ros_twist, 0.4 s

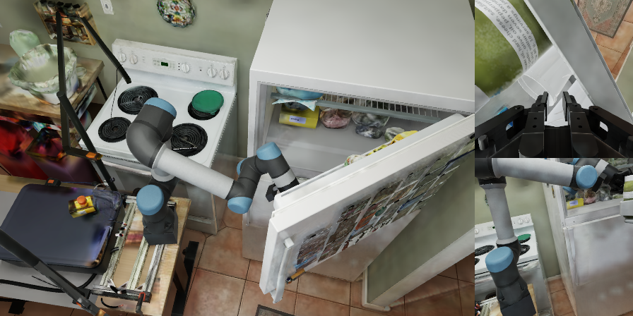R 611 -210 385, 48 -62 -62, 27 78 -57, 19. Camera 326 -713 1481, 4 58 -81, 100 -6 0

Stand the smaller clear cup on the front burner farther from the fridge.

twist: {linear: {x: 0.005, y: 0.019, z: -0.001}, angular: {x: 0.00, y: 0.00, z: 0.00}}
gripper: {position: 0.000}
